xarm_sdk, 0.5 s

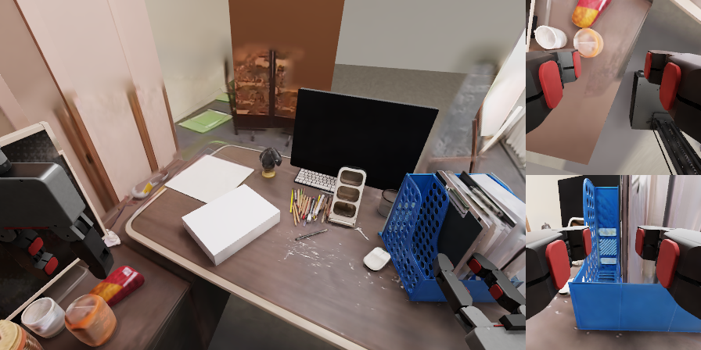R 537 -526 189, 100 1 0, 1 -100 0, 77. L 462 436 276, 2 1 -100, -3 -100 -1, 106. Base. Camera 132 -1 794, 80 1 -60, 0 -100 -1
right.set_servo_cartesian([536.5, -526.3, 188.8, 179.6, -89.9, 0.9])
right.set_gripper_position(621)
left.set_servo_cartesian([462.4, 435.9, 276.2, -179.2, -1.1, -1.7])
left.set_gripper_position(850)
base.move(0.0, 0.0, 0.0)

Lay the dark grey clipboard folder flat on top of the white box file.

right.set_servo_cartesian([551.4, -551.2, 190.4, -18.1, -89.8, -161.4])
right.set_gripper_position(299)
left.set_servo_cartesian([462.5, 435.9, 276.2, -179.2, -1.2, -1.6])
